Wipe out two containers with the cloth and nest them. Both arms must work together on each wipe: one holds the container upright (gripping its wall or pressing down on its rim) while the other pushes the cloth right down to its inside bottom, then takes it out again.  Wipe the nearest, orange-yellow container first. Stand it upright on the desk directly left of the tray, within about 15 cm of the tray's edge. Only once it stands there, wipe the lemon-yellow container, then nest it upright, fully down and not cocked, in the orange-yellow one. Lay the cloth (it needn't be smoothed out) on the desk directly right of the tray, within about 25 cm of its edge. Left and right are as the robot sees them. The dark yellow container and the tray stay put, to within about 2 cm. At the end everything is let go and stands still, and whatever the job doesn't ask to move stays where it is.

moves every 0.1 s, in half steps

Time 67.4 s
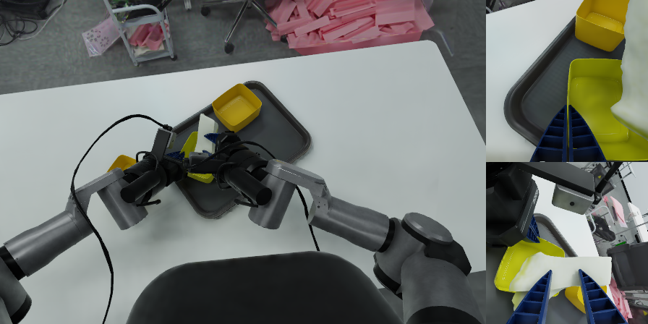C568 R477687339444557561514435574037e575642265 L459711342530569566593492465002e402633249

R490502501 L500502500500506502499
R492502503500502502500 L502502500500506500499
R492502503 L500502500500508500499
R492504503500502502500 L498502500500508500499
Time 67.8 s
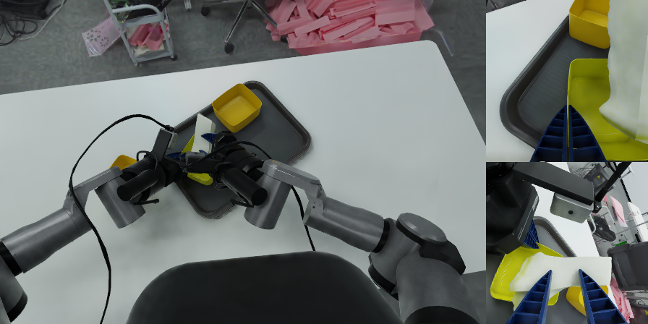C568 R475687339444556561516435574037e573643265 L460712342534569564591492460002e402631251

R494504501 L498500502500506500499
hold
hold
hold
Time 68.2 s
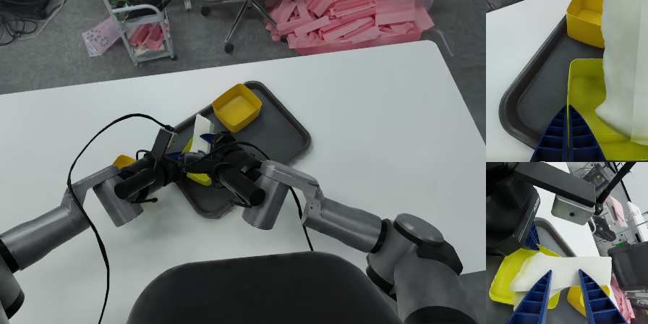C568 R475688339444556561516435574037e572644265 L460712342535569563591492458002e401630252

hold
R491506507
R482510512
R487518508
R494526501
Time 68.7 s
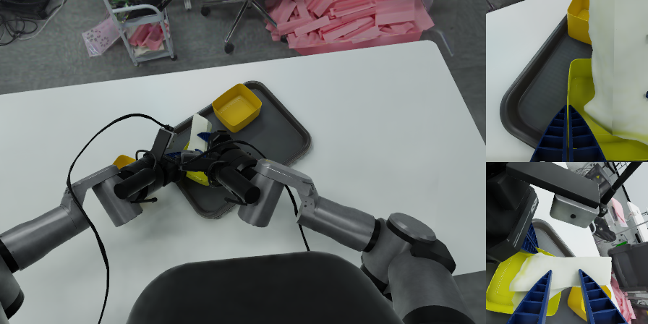C568 R472690341444555561517435574037e570644265 L459712342535569563591492458002e401630252

R498532498
R499532496
R501532496
R501530496500500500500
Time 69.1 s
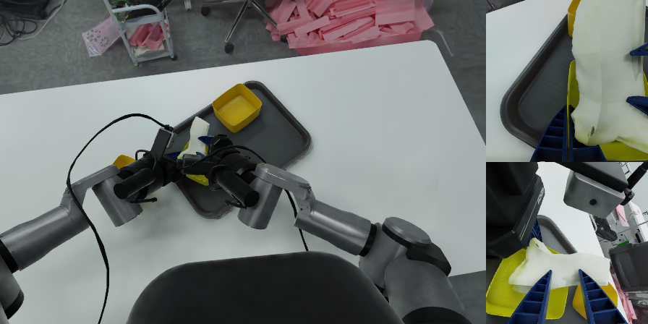C568 R472695341444555562517435574036e568646264 L459712342535569563591492458002e401630252

R499528496
R499528494
R497522494
R495522491500500498500
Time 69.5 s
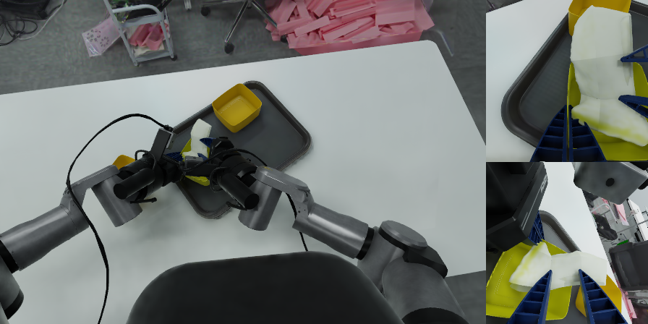C568 R473699342445555563517434573036e567647263 L459712342535569563591492459002e401630252

R493520489
R492522487
R492520487
R488516486
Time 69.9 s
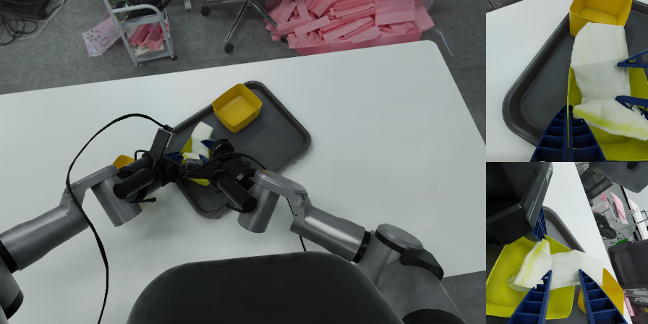C568 R473702342446555564517433572036e566648261 L458712342534570563591492459002e401630252

R486514486 L504500499
R486514486 L506500499
R486512486 L508500497
R481510488 L508500497
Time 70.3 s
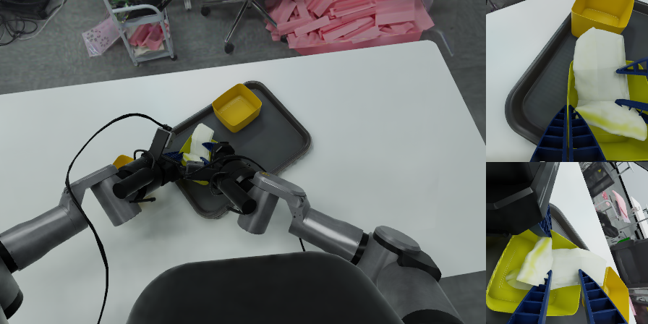C568 R474705341446556564517433573036e565649260 L458712342534570563591493459002e401630252

R481506489 L508500497
R481508488 L511500495
R483510488502498502500 L513500496
R484514486 L515500496
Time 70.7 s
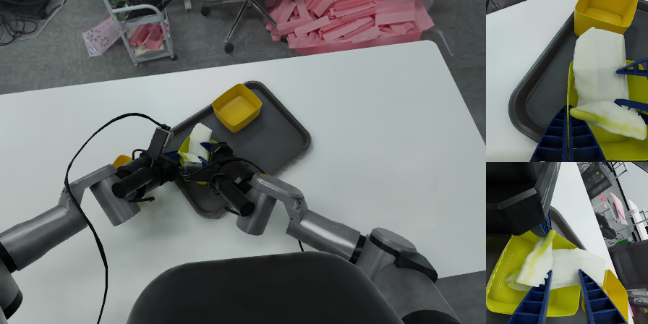C568 R472705342446554565517432571036e564649260 L456712343533570564591494460002e401629252

R486518484e496498503 L517498494
R488520482e497496508 L519498494
R488518482496494498500 L521498495
R490518481496496499500 L521498495
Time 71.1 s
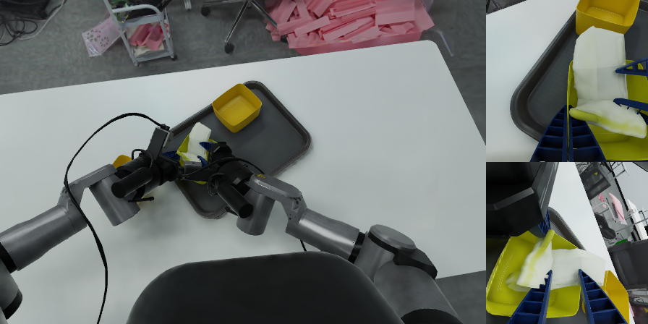C568 R472705342446553565518432571036e564648261 L456712343532570564591494460002e401629252

R490516481 L521498495
R492518481 L523498495
R492518481 L523498495
R492516481 L521498495
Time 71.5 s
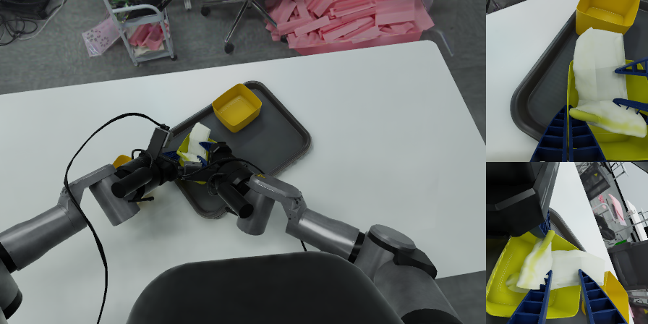C568 R471705342445553565518431571036e564648261 L456712343532570564591494460002e401629252

R492516481 L521498495
R492518481 L523498495
R492518481 L523498495
R492516481 L521498495
R492516481 L521498495
R492516481 L523498495
R492516481 L523498495
R500508484 L521498495
R506498487 L521498495
R509490491 L521498493
R510482497 L517500494
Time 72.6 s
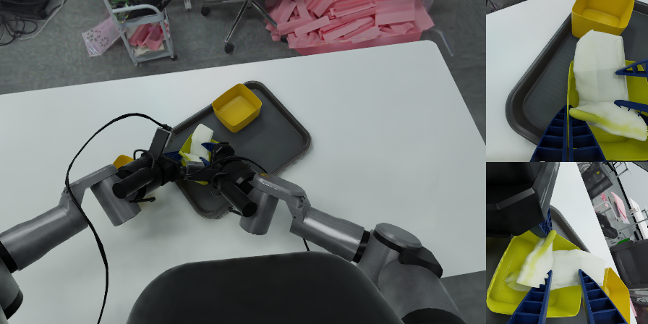C568 R474705341445555564518433572036e566647262 L458712342534569563591493459002e401630252

R508476503 L511500495
R503470504
R502468502
R502468502
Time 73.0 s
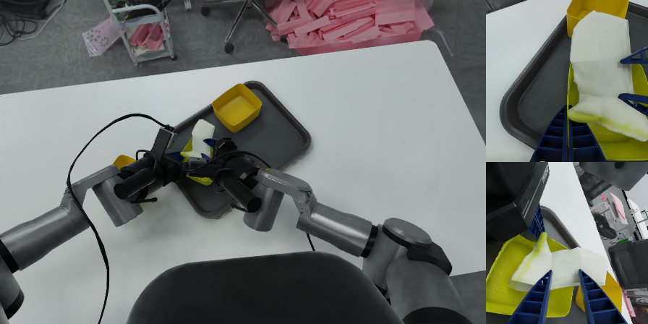C568 R475699342445554563518434573036e569645264 L460712342535569563590492458002e401630252

R504468502 L496502499
R506472503 L496502501
R504484502 L496502501
R502494502 L496502499
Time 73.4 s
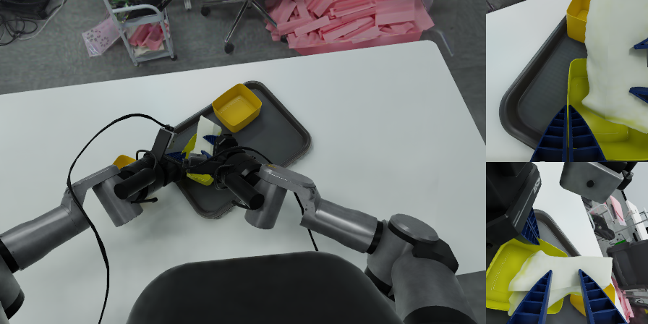C568 R476695342444554563517433573036e571644265 L460712342535569563590492458002e401630252

L496502499
hold
hold
hold
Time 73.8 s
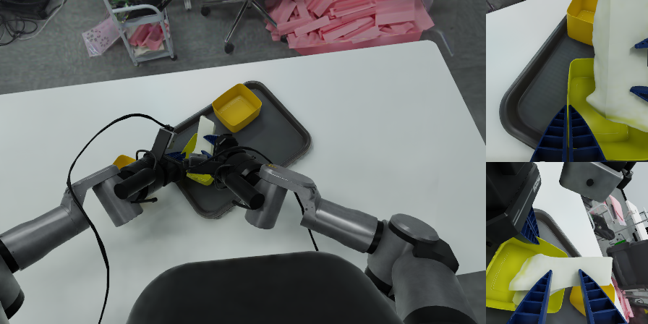C568 R476695342445554563517433572036e571644265 L460712342535569563591492458002e401630252

hold
hold
hold
hold
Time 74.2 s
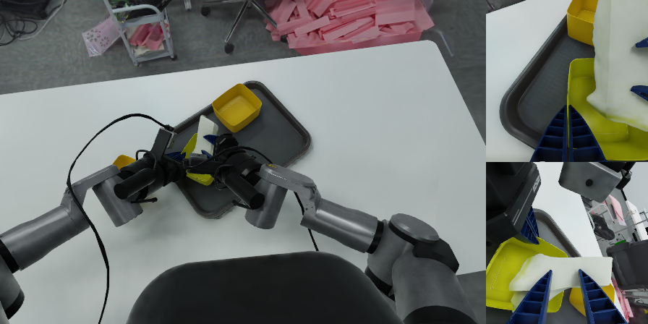C568 R476695342445554563517433572036e571644265 L460712342535569563591492458002e401630252

hold
hold
hold
R500510500
R498522498
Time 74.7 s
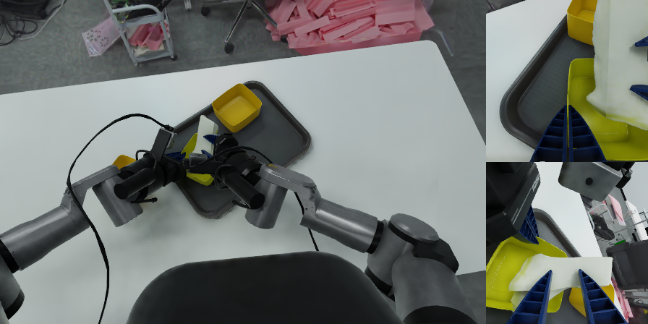C568 R476695343445554563517433572036e571644265 L459712342535569563591492458002e401630252

R498528498
R499528496
R501522496
R497520494
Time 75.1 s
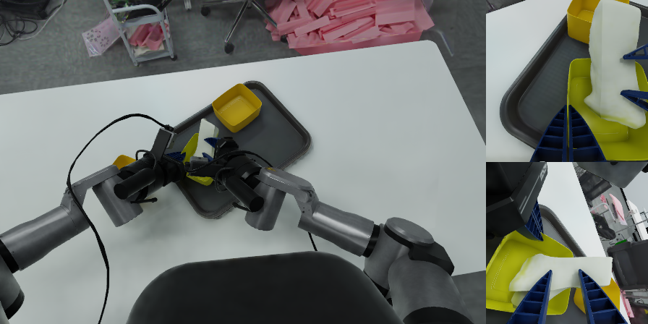C568 R476700343445554563517433572036e570645264 L459712342535569563591492458002e401630252

R495518493
R495520493
R497518494
R499518494
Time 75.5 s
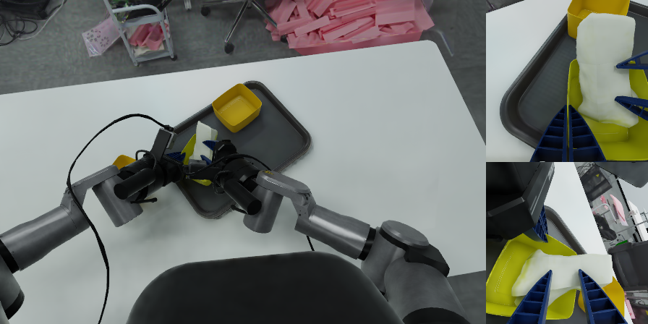C568 R474702342444554563517433572036e568647263 L459712342535569563591492458002e401630252

R499516496
R499516496
R499514496
R497514496
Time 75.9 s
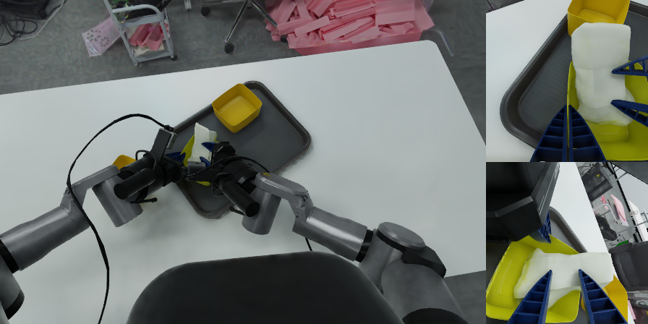C568 R473704341444554563517433572036e567647262 L459712342535569563591492458002e401630252

R497514496
R497514496
R497516494
R497516494
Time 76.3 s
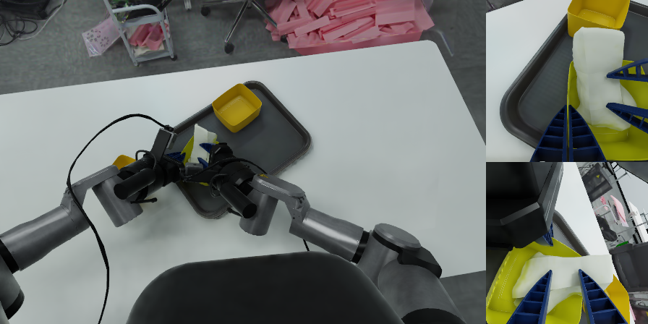C568 R472705341444553563517432572036e565648262 L459712342535569563591492458002e401630252

R497518494496502498500
R499516494
R499514496
R501514496
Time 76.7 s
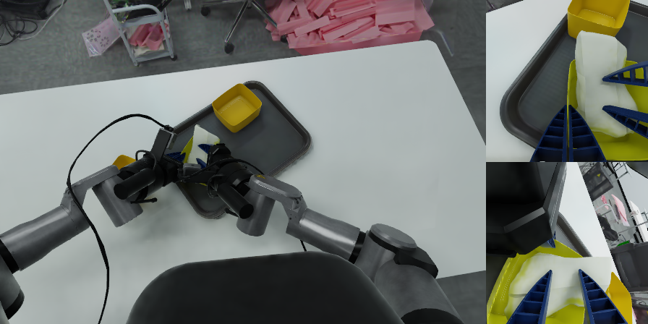C568 R471706341445554563517433572036e564648261 L459712342535569563591492458002e401630252

R503512494
R505512495
R505512495
R505512495
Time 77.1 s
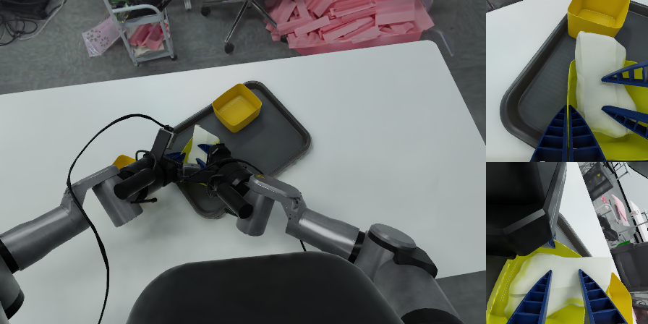C568 R471706341445554563517433572036e564648261 L459712342535569563591492458002e401630252

R505512495
R503510494
R502508496
R502508496
R502508496
R502508496
R502506496
R502506496
R502506496
R502506496
R502506496
R502506496
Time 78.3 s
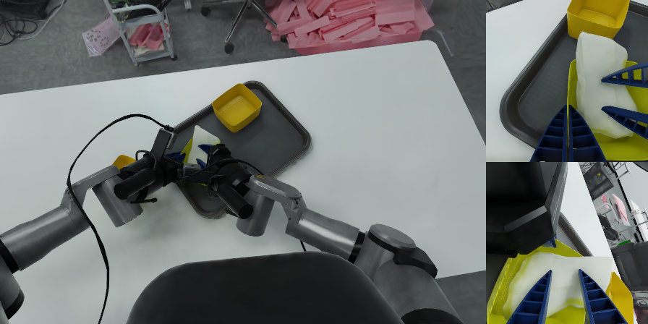C568 R471706341445554563517433572036e564648261 L459712342535569563591492458002e401630252

R499508494498498500500
R495508491498496500500
R495508491500494498500
R497508494
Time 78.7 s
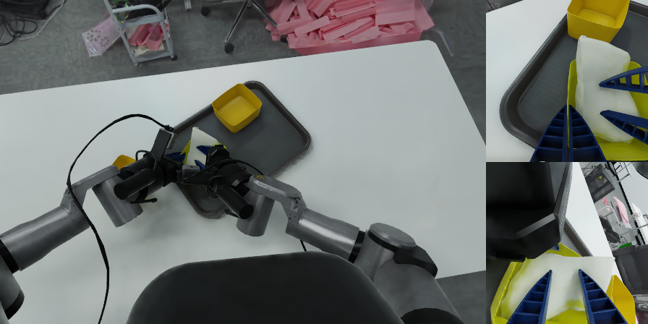C568 R470706340443554562515433573036e564648262 L459712342535569563591492458002e401630252

R501508494
R502508496
R502508496
R502508496
R502508496
R502506496
R502506496
R502508496
R502508496
R502506496
R502506496
R502506496
R502506496
R500506498497502490500
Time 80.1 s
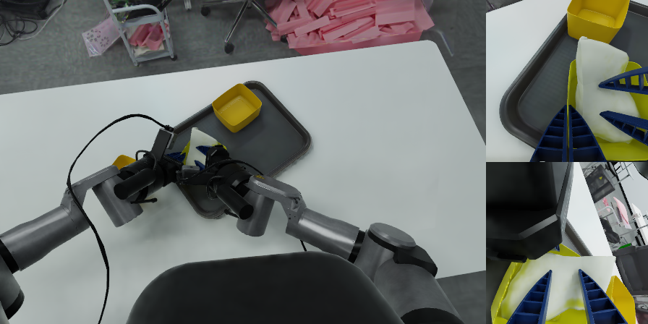C568 R470706340443554562515433573036e564648262 L459712342535569563591492458002e401630252

R500506500496506481500
R498504500498504488500
R498502498
hold
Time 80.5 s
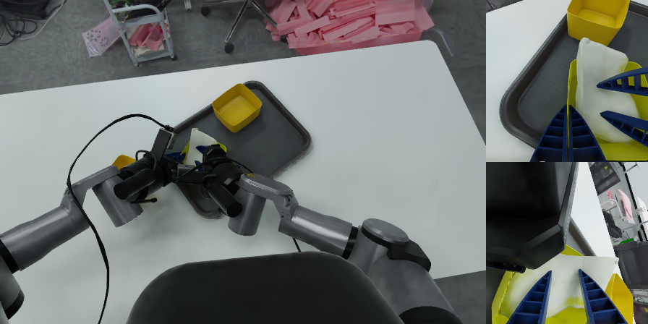C568 R470707340449559563512433573036e561647264 L459712342535569563591492458002e401630252

hold
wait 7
R503490504502498502500
R505480509503498508500
R506470513503498510500
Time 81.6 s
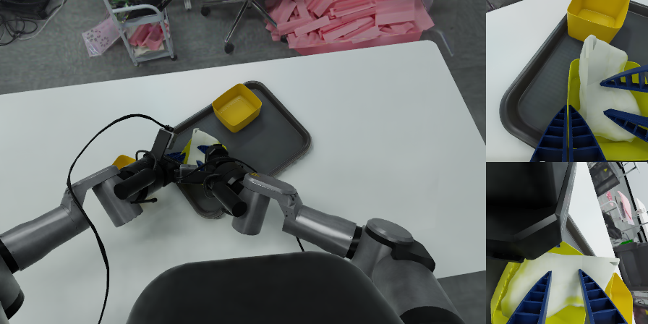C568 R471707340447558562513433574036e563647264 L459712342535569563591492458002e401630252

R503476510501498508500
R502468512503500506500
R504462513503500504500
R507458511503502506500
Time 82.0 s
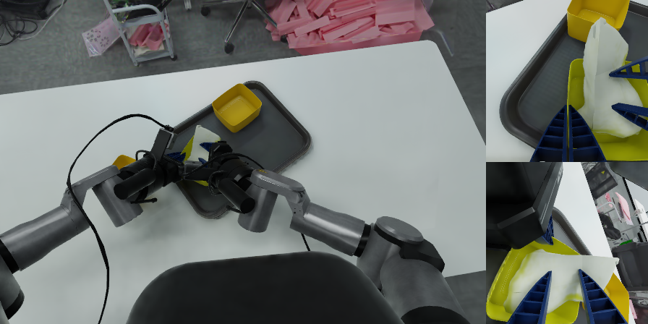C568 R473703341446557562515434574036e567646264 L459712342535569563591492458002e401630252

R508458513505502507500
R503470510503500504500
R501470508 L500498500
R497460506 L500496500
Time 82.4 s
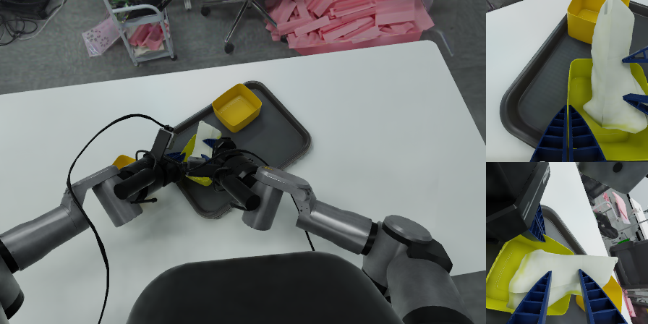C568 R475699342446556562516434573036e569645265 L459712342535569563591492458002e401630252

R495454505504500502500 L500494500
R497454506 L502492500
R497452506503502504500 L502492502
R497452508 L502492502
